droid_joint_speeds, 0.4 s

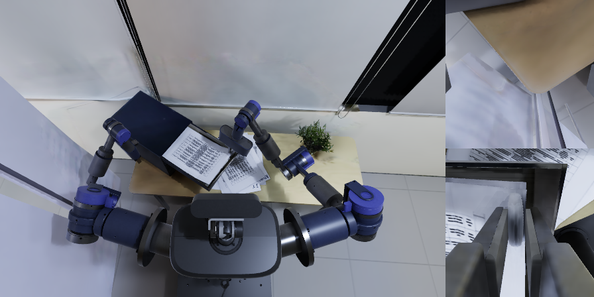R joints 149 -96 -112 -83 27 130 88, 405 -34 283, 7 10 -99, -57 -81 -12, 10. L joints 62 65 -79 -110 -38 129 3, 419 475 212, 1 1 -100, -68 -73 -1, 90. Camera -157 3 1420, 45 0 -89, 0 -100 -1

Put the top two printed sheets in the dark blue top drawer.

[0.11, -0.08, -0.05, 0.36, -0.04, -0.08, -0.03, 1.00, 0.00, 0.00, 0.00, 0.00, 0.00, 0.00, 0.00, 0.00]
